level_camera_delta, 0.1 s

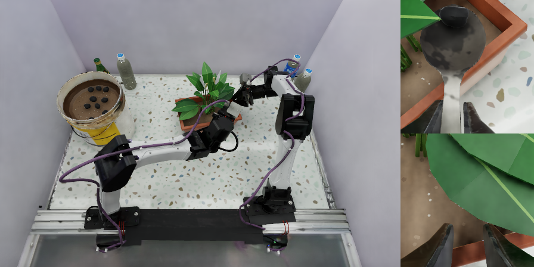R 165 830 665, -94 33 7, 2 -15 99, 20. L 104 773 508, 34 35 87, 89 19 -42, 12. Camera 951, 2 86 51, 100 -2 0

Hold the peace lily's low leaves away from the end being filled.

R500500500500500500501 L497506523497491518489
